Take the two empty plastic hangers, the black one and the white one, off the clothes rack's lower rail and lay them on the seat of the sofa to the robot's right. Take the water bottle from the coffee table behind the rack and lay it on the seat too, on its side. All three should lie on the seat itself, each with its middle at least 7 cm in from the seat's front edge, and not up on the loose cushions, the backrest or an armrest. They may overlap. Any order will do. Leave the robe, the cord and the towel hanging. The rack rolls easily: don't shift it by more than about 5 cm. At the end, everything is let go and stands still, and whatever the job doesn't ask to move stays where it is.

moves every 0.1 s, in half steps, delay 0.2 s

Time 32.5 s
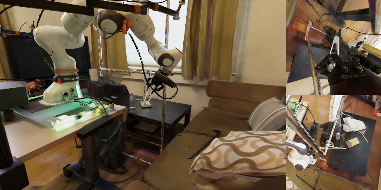C516 R513572531449581528415448497040e466457447

R507504509507502509500
R507504509507502509500
R507504509506502507500
R506506507
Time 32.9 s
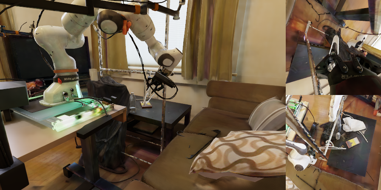C516 R513572532448580529415447496040e467458447

R504506505
R501504502
hold
hold
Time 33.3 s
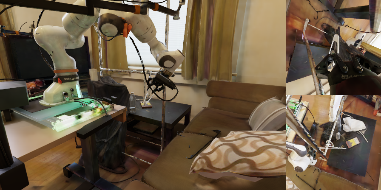C516 R514572533446578532417445495040e467460447

R501500496
R500498494
R500498494
R498498494
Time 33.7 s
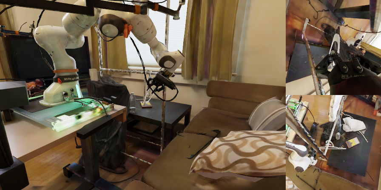C516 R514573533446578532417444495040e468461447

R498498494
R499498496
R499496496
R497498497
R496498499
R496500499
R494500500
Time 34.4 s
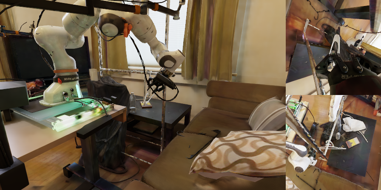C516 R514573533447578532417445496040e468460447

R496502499
hold
hold
hold
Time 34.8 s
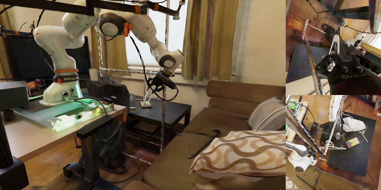C516 R514573532446578531417445496040e468460448

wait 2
R497508505
R491516507
R483530513
R476544519
R483538519
R483540521
